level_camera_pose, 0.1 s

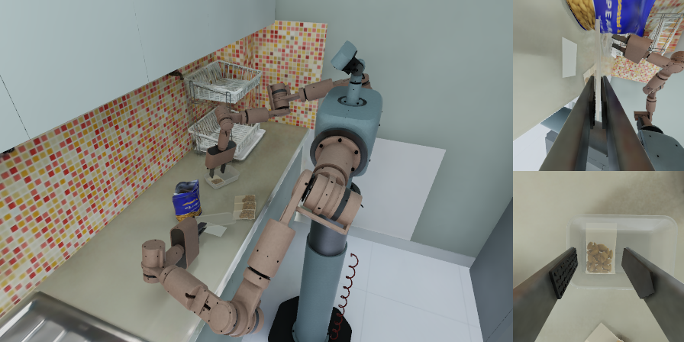R -198 882 1275, -22 94 26, 77 1 64, 57. L -202 822 837, 25 33 91, -3 -94 34, 5. Camera 951, 0 56 83, 100 0 0
R450720569478594526577501564057 L450705459525533591497406534005

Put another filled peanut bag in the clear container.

R450719564471593523568503573056 L450705459525533591497406534000
